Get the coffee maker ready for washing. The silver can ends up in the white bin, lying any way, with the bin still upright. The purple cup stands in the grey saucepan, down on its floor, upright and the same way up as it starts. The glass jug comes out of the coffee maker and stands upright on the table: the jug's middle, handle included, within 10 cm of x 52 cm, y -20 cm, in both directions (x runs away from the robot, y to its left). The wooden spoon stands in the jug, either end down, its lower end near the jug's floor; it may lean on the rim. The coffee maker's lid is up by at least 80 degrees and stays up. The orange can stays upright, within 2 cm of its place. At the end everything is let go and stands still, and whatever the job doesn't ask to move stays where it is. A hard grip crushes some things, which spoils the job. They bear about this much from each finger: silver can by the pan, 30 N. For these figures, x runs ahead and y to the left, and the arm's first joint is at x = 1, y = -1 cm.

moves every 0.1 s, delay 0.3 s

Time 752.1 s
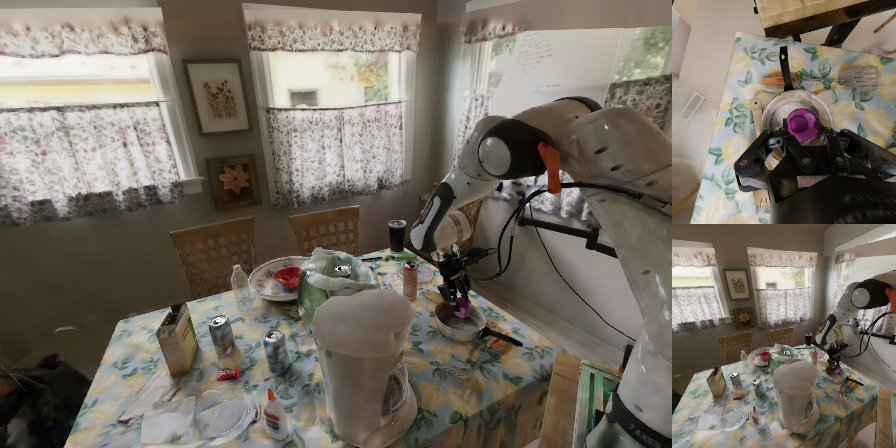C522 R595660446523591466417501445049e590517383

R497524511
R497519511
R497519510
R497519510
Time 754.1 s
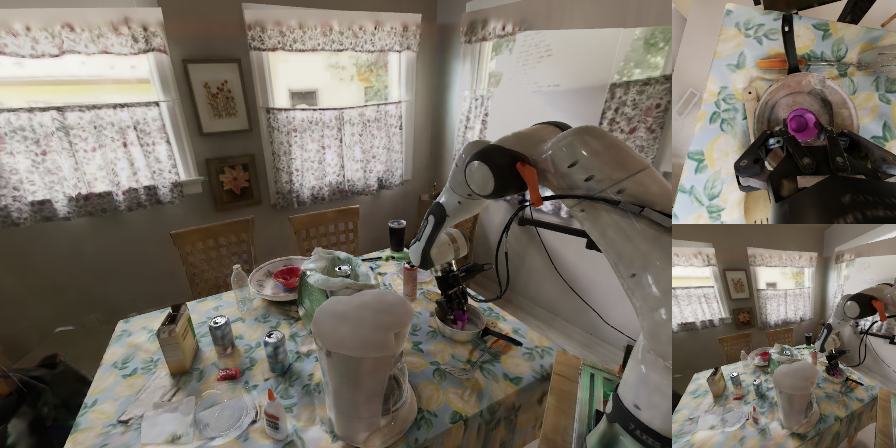C522 R595674448523591467417501444049e588527389

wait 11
R500499499500501500526
R500499499500501500526
R500499499500501500526
R500499499500500500519
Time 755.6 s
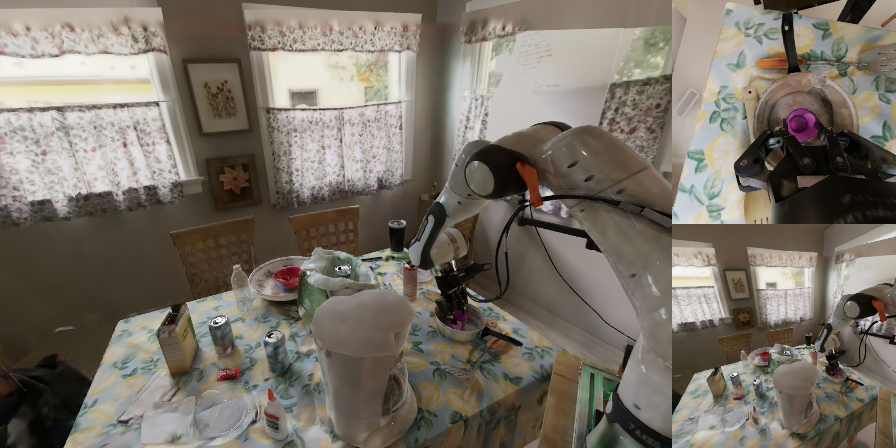C522 R595674448523591467417501444049e588527389

R500498501500500500510
R500498501
R500498501
R500498501
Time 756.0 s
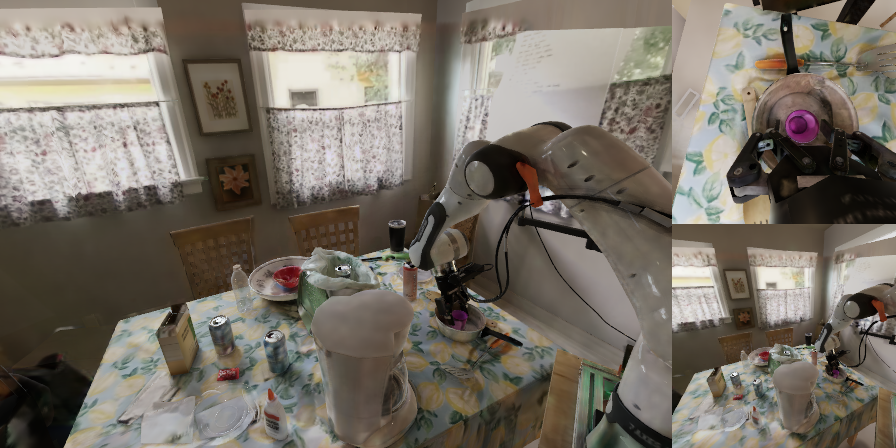C522 R595675448523591466417500444074e588527389

R500498501
R500498501
R500498501
R500498501
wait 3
R498488504
R495476509
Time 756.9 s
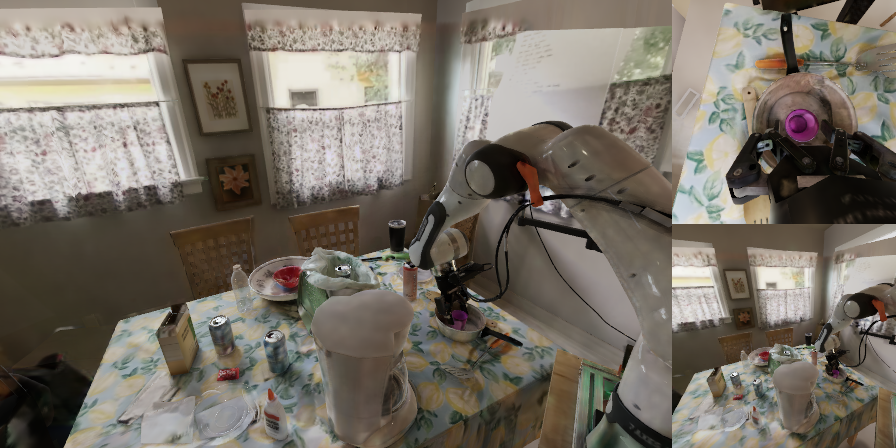C522 R595674448523592467417500444075e588527389

R490459514500499499500
R486446518500498499500
R474437514500495498500
R462435507500494498500
R448440495500495497500
R438447485500496497500
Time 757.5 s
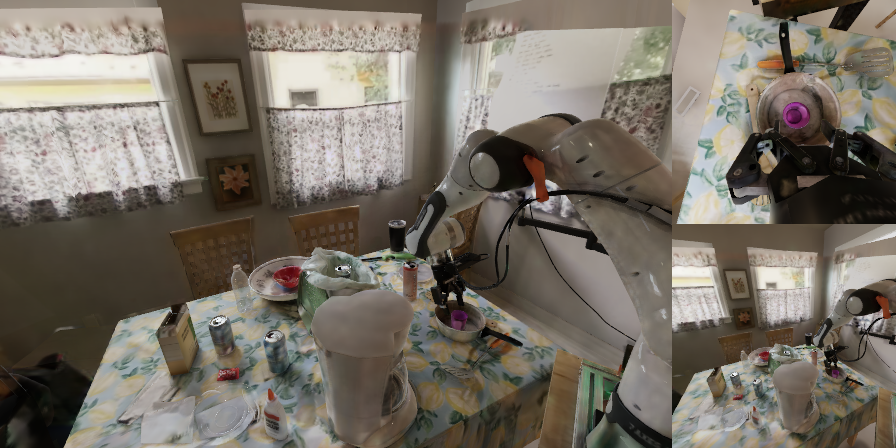C522 R591664452521592467417499444075e589523387

R433454477500497497500
R432458474500498497500
R434459474
R435457475500500499500
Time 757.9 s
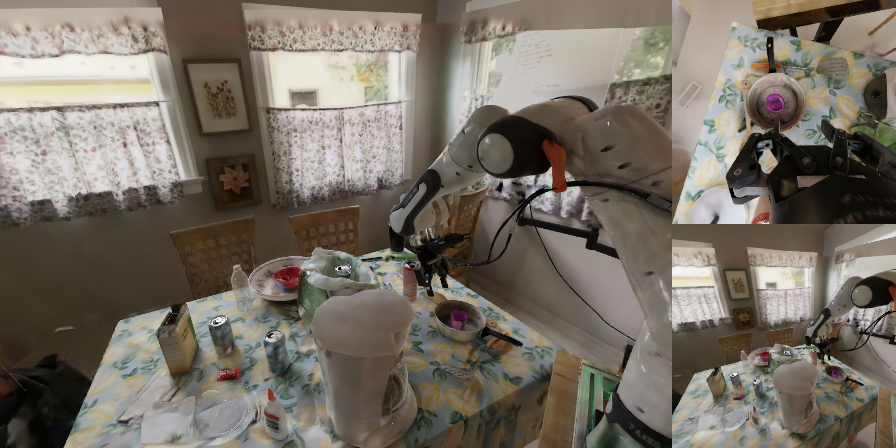C522 R574646451522592467420498440075e587515379

R436456477
R435454477500500501500
R432456476
R429458474500500502500
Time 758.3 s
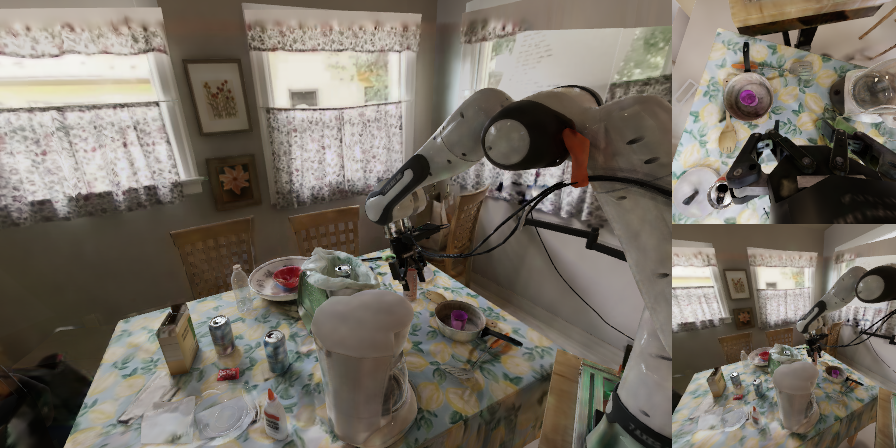C522 R552633442523592467421498439075e584511372

R426465472500498501500
R425471470500497501500
R423483468500494500500
R421495466500492499500
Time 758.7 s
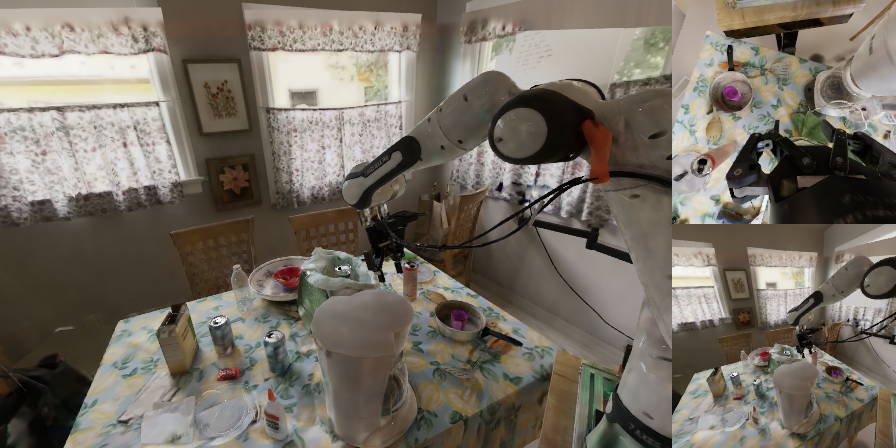C522 R532619433521592468422496437075e582509367

R422514465500488498500
R423530465500486497500
R431544467501485495500
R438552470502484494500
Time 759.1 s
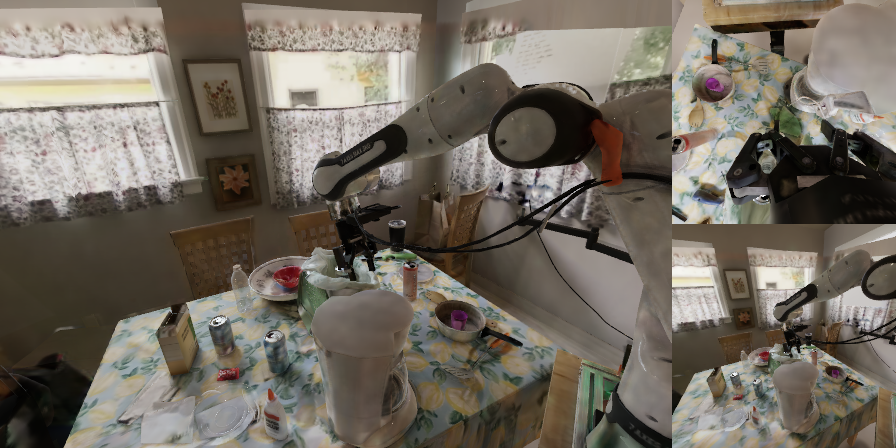C522 R510610422521593470427495431075e576510363

R453554477503485494500
R464552481504486494500
R480543489503490496500
R490535494503492497500
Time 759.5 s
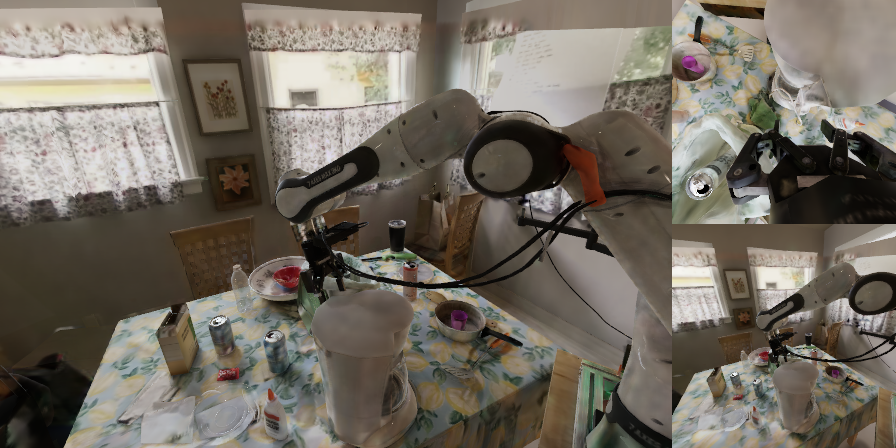C522 R490619408527593474439496421075e566520362

R495524501503495499500
R497515506502496500500
R498510507502497500500
R498508507502497500500
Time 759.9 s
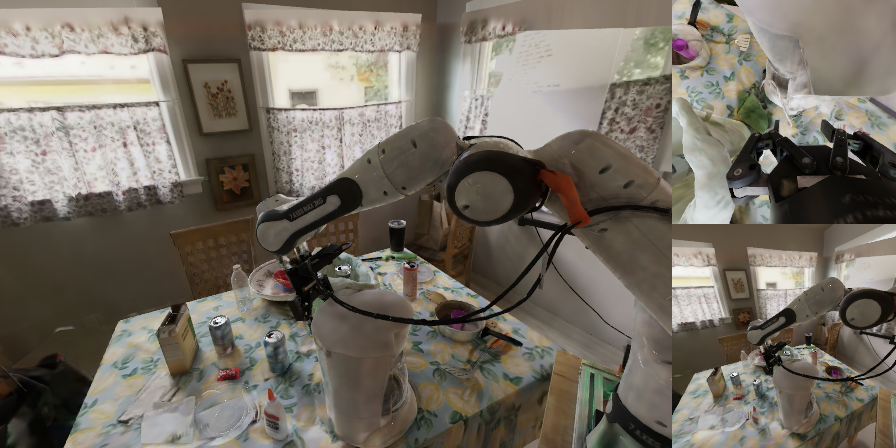C522 R484630401533592478447499415075e559528360

R498508507502497500500
R498508506
R498508505
R498508503
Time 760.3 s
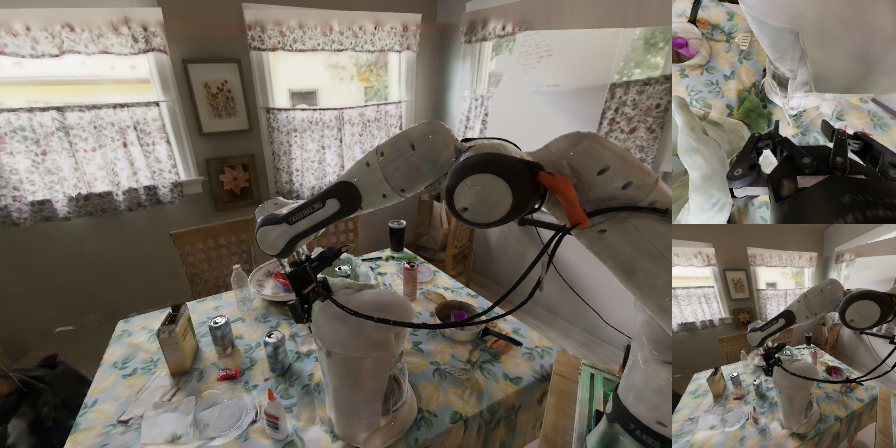C522 R484631401534592479447500415075e558528360

R498505502
R498503501
hold
hold
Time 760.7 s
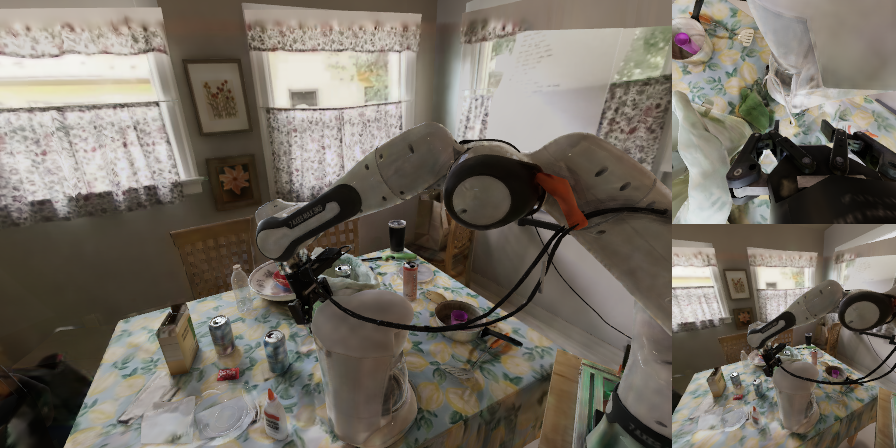C522 R484633402534592481449501414075e558529360

R500498500
hold
hold
R501499499
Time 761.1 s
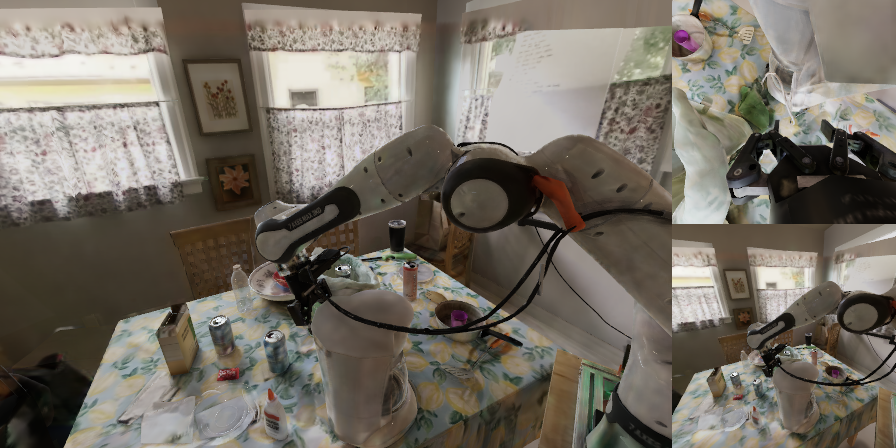C522 R483634403534592481450501414075e557530360

R502499499
R502499499
R502499499
R502499499
R502499499
R502499499
R502499499
R501499499
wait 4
R507506496500501500467
R512511492500501500467
R512512492500501500471
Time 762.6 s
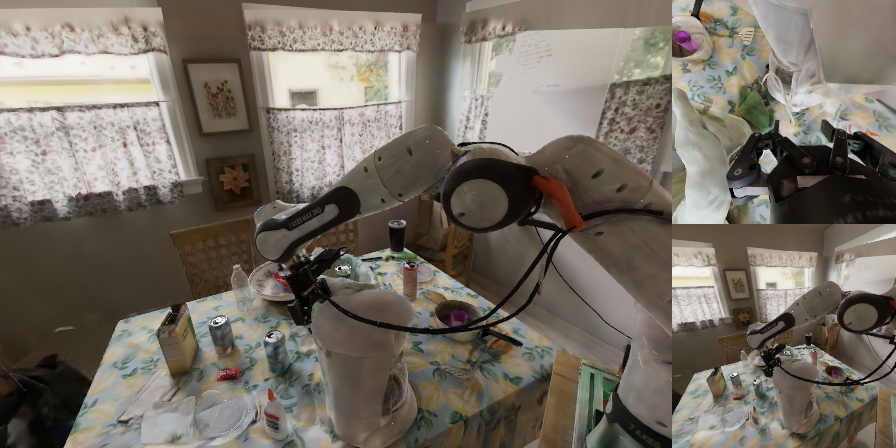C522 R483634403534592481450501414075e557530360

R513513491500501501480
R512510491500501502490
R511509491
R510507491
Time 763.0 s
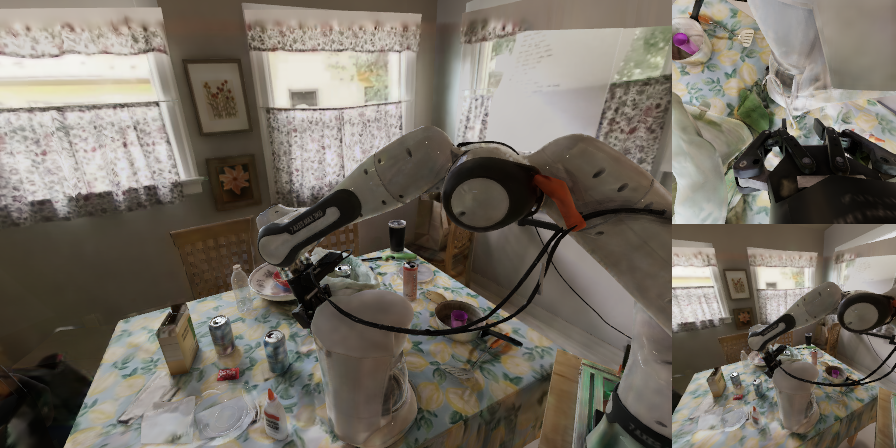C522 R486636402536591480449501414048e558529360

R508505492
R507504493
R507504493
R507505493
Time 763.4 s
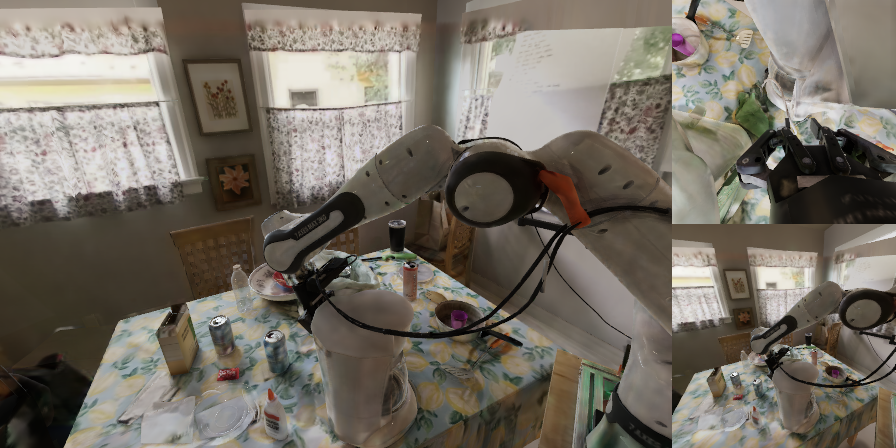C522 R489640400536591480449501414042e558528360

R507505493
R505503494
R502501496
R501499497
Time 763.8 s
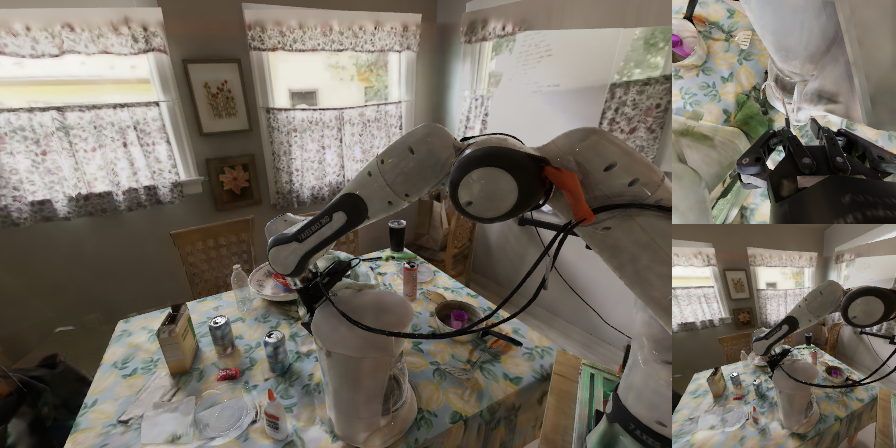C522 R491641399536591480449501414042e559526359

R499499498
R500499497
R500499497
R500500498
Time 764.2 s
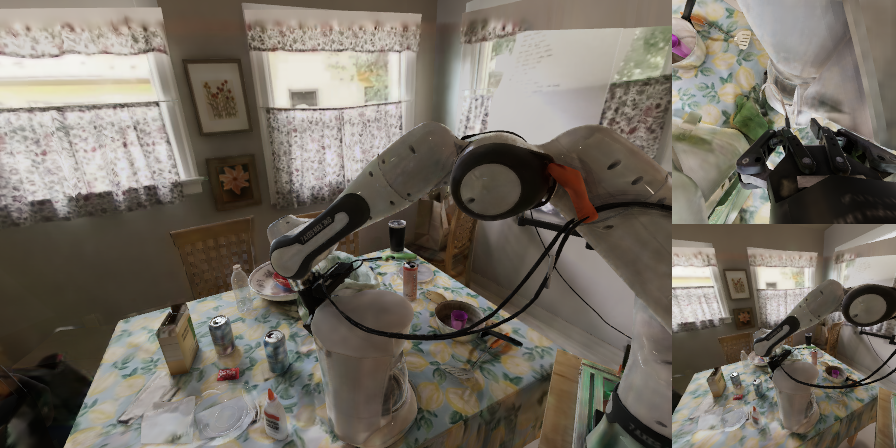C522 R492642398535591480449501414042e560525359

hold
hold
hold
hold
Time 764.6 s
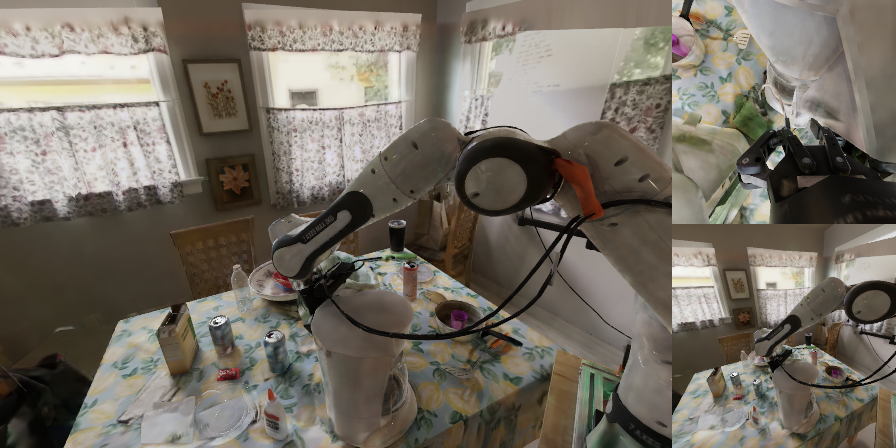C522 R492641398534592481449501414042e561523358

hold
hold
hold
hold
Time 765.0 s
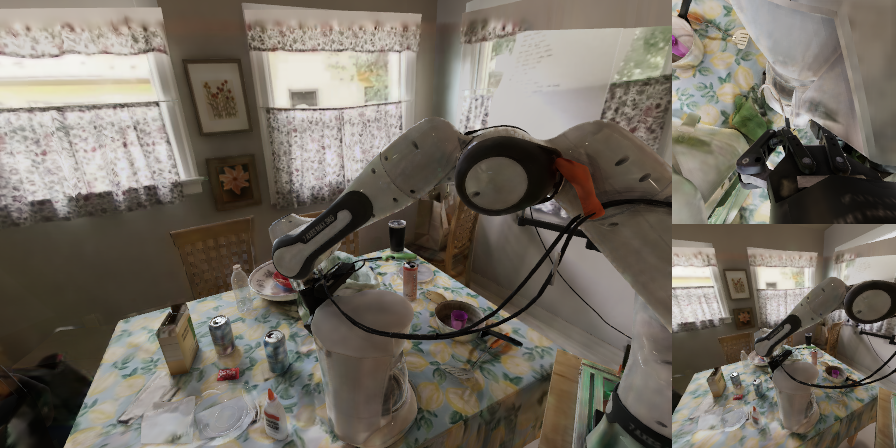C522 R492642397534592480449500414042e561523358

hold
hold
hold
hold
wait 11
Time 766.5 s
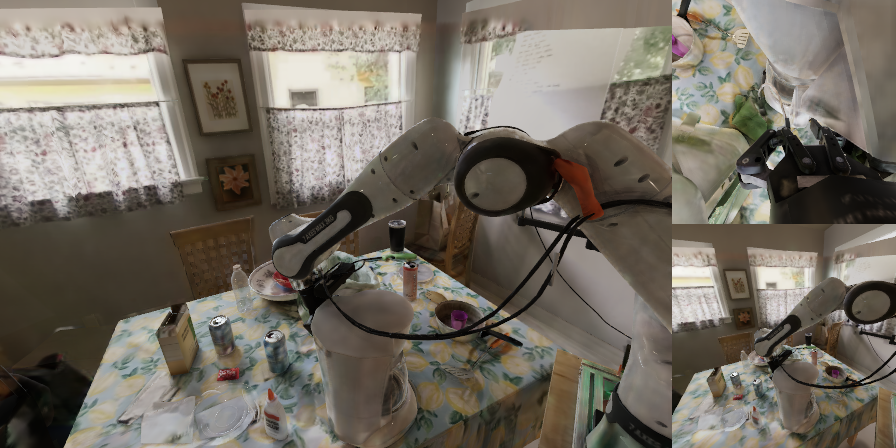C522 R492642398533592480449500414042e561524359

hold
R501499500500500499460
R501499499500500499460
R501499499500500499462
R501499499500500499471
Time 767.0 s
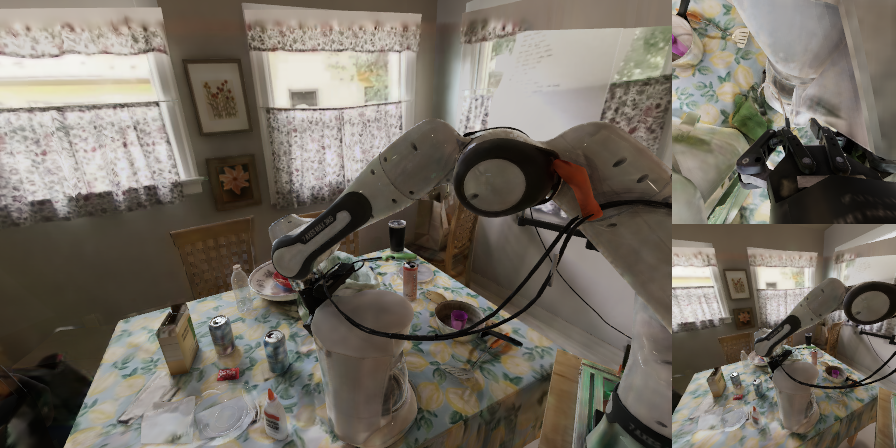C522 R491642398533592480449500414040e560524359

R501499499500500499474
R501499499500500499474
R501499499500500499474
hold
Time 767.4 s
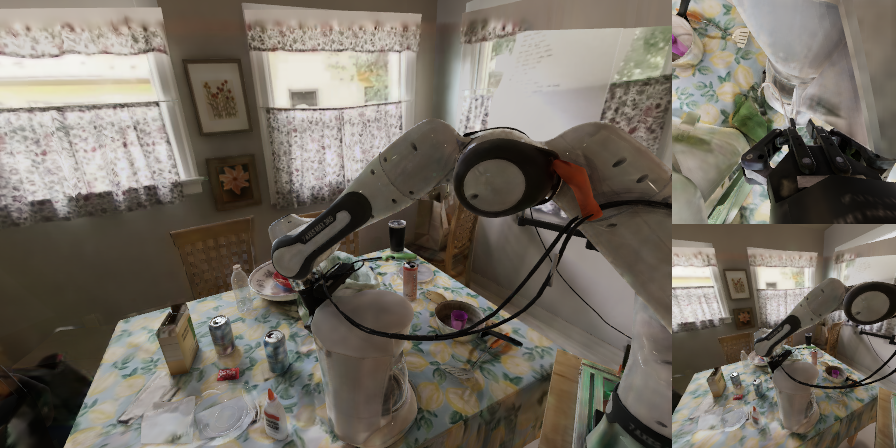C522 R491642398533592480449500414025e560524359

hold
hold
hold
hold
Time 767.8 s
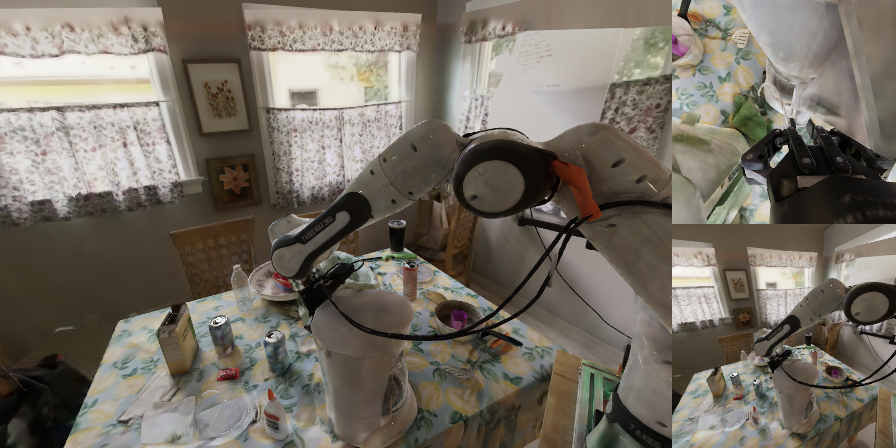C522 R491642398534592480449500414025e560524359

hold
R503499505501503500490
R506499509501507500490
R509499513501511500490
R512498516500514501490
R514499517500516501490
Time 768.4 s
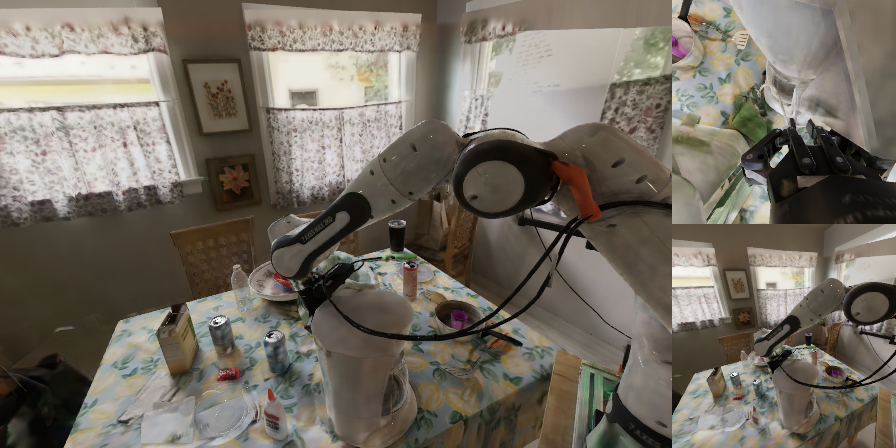C522 R492642398534592480448501415025e560524359

R515499517499517501490
R516499515499517501490
R516499513499517502490
R517499511500517502490
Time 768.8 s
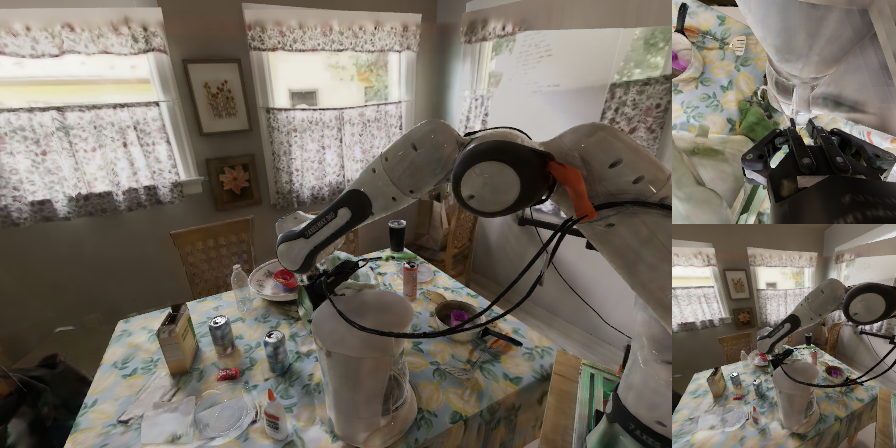C522 R494642402532592477437502422025e561524360

R518498510500517502490
R519498510501518502490
R520498510501518502490
R520498510501518502490
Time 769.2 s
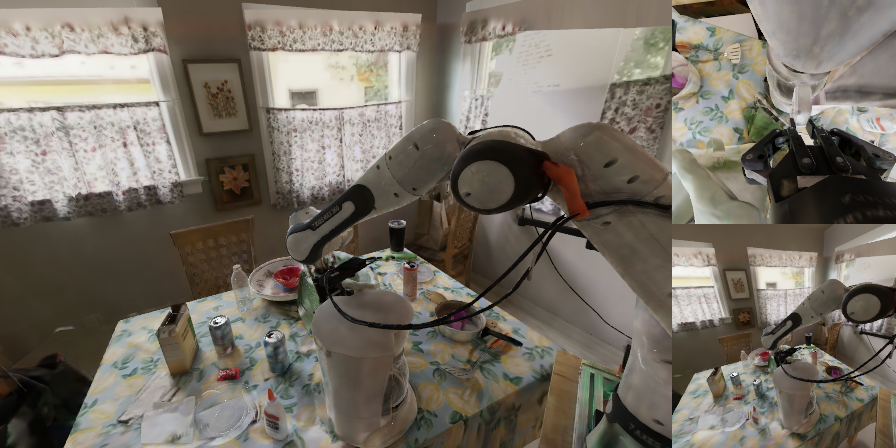C522 R498642407528591471426502433026e563524363

R521498509501517502490
R520498508501517503490
R518498507501515503490
R516498505501513503490
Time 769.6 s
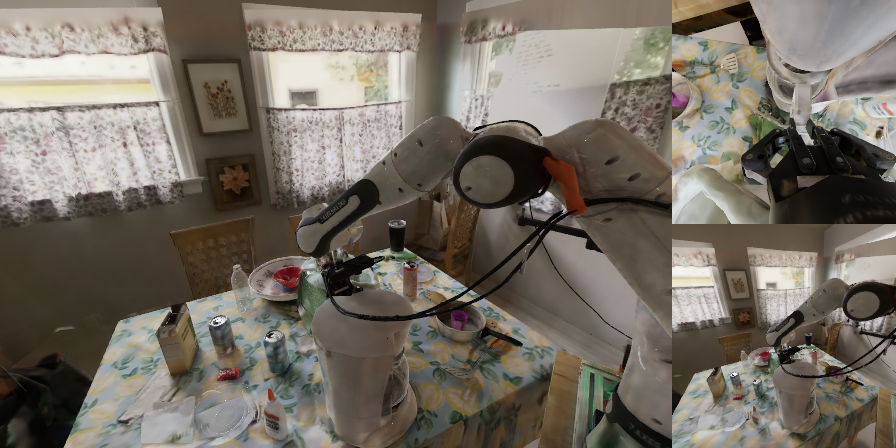C522 R503642411524591467415503447025e565522365

R515498503502511503490
R513498502502510503490
R513498501502510502490
R510498501501508502490
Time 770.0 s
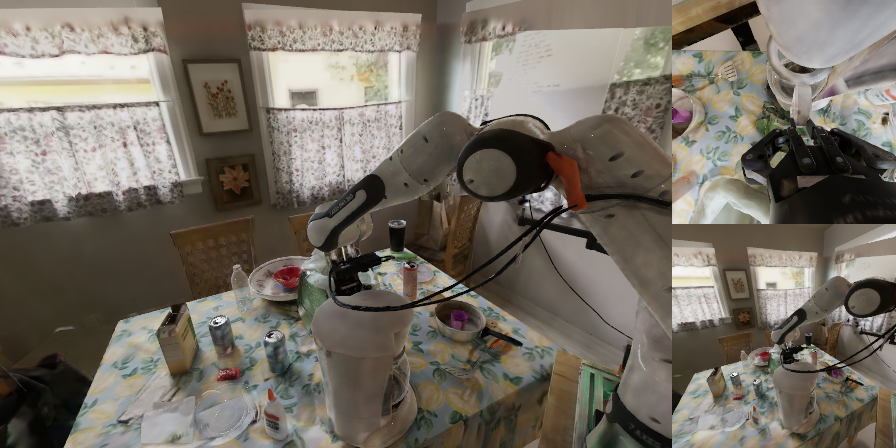C522 R507642414519591464409503459025e568520366

R509498501501507503490
R508498501502507503490
R507498501502505503490
R505498500502504503490
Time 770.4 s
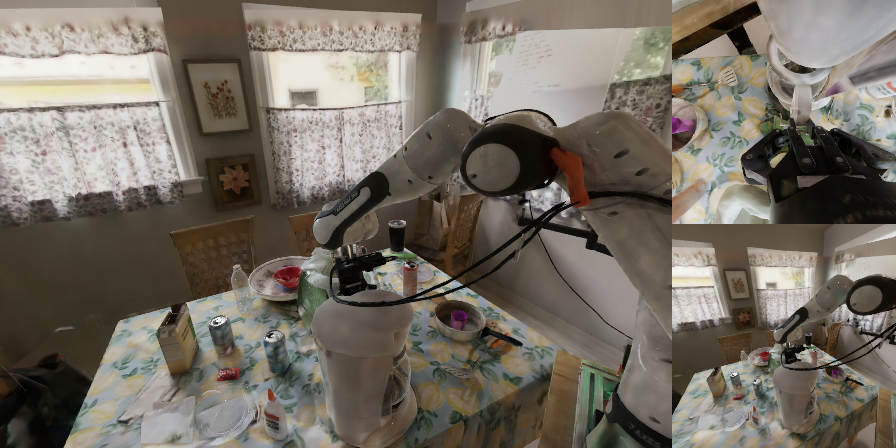C522 R509642415517591462406503465025e569519366

R504498500502503503490
R503498500502502503490
R503498500502502503490
R503498499501502502490
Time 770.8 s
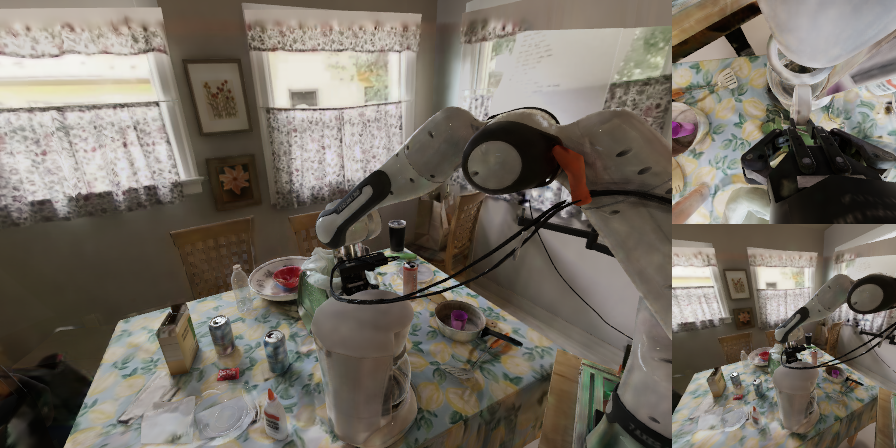C522 R510642415516591462405503468025e570518366

R502498499
hold
hold
R499500498
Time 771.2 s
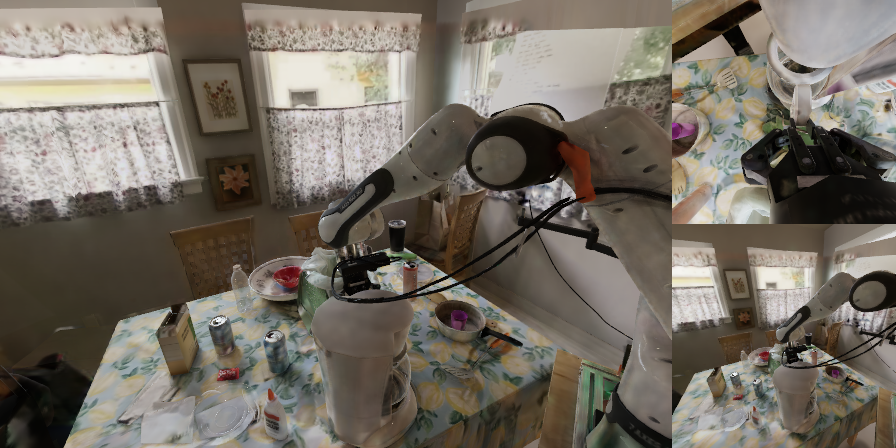C522 R511641415514592463405502470025e571516366

R498500498
R498501498
R499500499
hold
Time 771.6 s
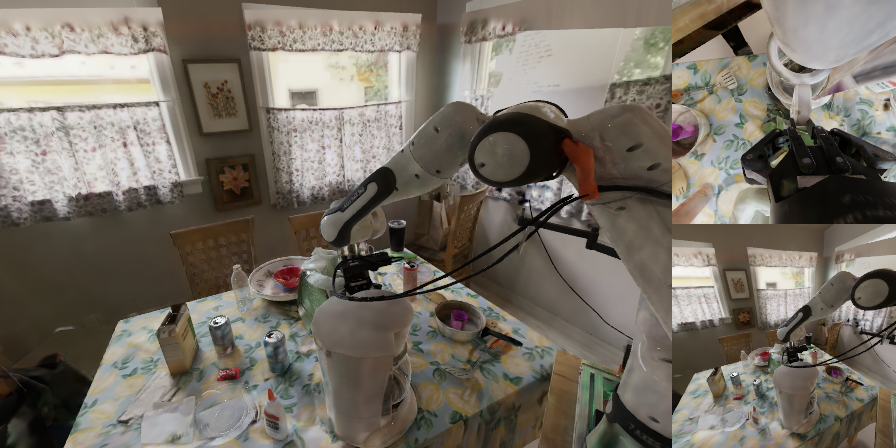C522 R512641415513592463404501471025e572516366

hold
hold
R500500501500500500520
R500500501500500500520
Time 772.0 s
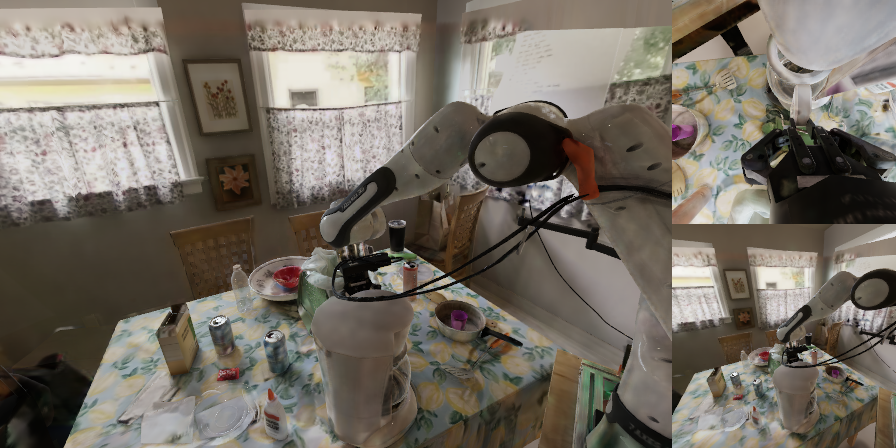C522 R511641415512592463404501471025e572516366

R500500501500500500520
R500500501500500500513
hold
hold
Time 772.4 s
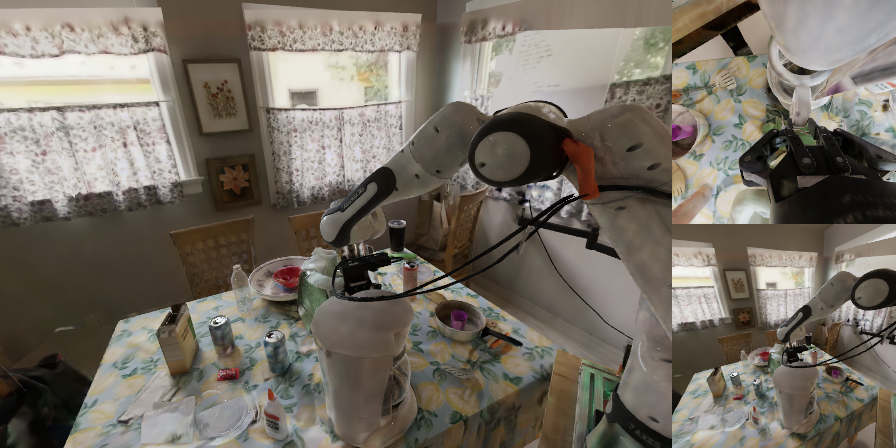C522 R511641415512592463404501471037e572516366

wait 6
R503499489497500499500
R506498480494500498500
R506498479494500498500
R507497478494500498500
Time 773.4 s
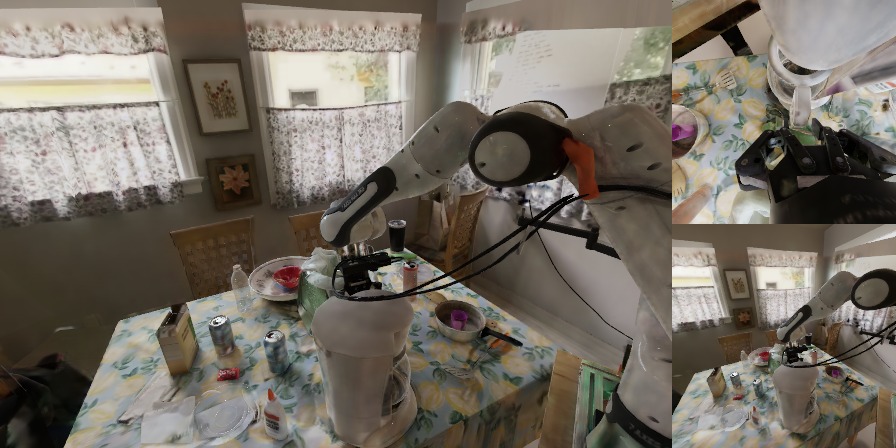C522 R511641415512592463404501471046e572516366

R508497478495500499500
R509496477495500499500
R510496478495500499500
R509496482496500499500
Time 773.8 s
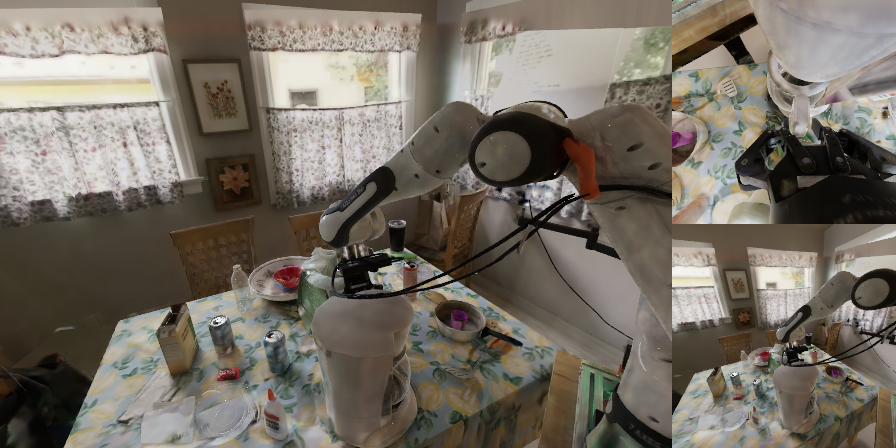C522 R512641410514590458405501470046e572515366

R508496485497501499500
R507496486
R507496485497501500500
R507496485497501499500
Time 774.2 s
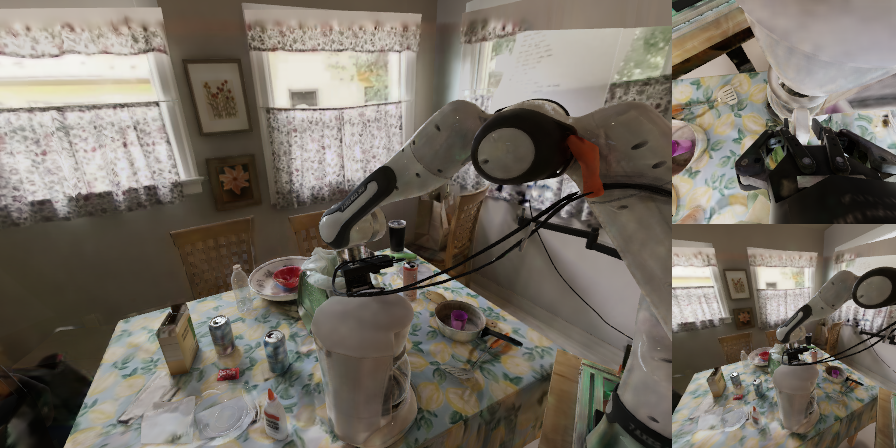C522 R514640406516588455405502470046e573515365

R507497485497500499500
R506497488
R505498491
R505498493
